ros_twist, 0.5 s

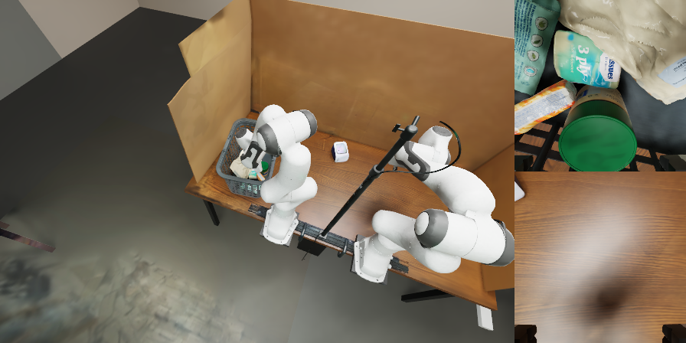R 331 -249 343, 0 -3 -100, 2 -100 3, 78. L 243 481 149, 14 -33 -93, 90 44 -2, 78. Camera -515 193 1300, 50 20 -84, 37 -93 0

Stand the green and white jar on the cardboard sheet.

right_twist: {linear: {x: 0.000, y: 0.000, z: 0.000}, angular: {x: 0.00, y: 0.00, z: 0.00}}
right_gripper: {position: 0.078}
left_twist: {linear: {x: 0.003, y: -0.009, z: -0.025}, angular: {x: 0.00, y: 0.00, z: 0.00}}
left_gripper: {position: 0.078}
